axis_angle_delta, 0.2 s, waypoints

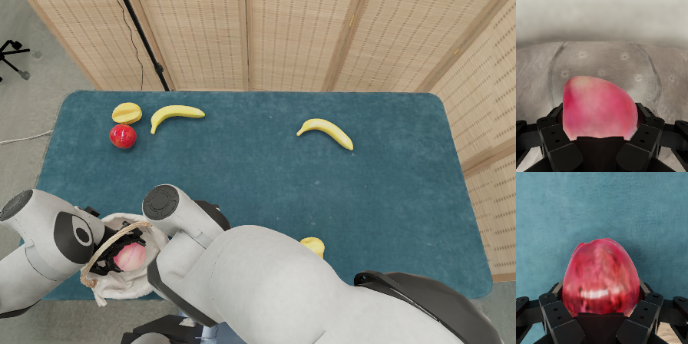R 345 199 39, 0 0 -100, -100 -7 0, 73. L 253 358 55, -16 -30 -94, 88 -47 0, 73. Camera 238 12 851, 36 4 -93, 14 -99 1

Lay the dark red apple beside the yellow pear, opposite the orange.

right position: 0.0 0.0 0.0; rotation: -0.65 0.66 0.38 0.3; gripper: 3.3
left position: 0.3 -0.1 -0.6; rotation: -0.32 0.28 -0.91 1.1; gripper: 3.3
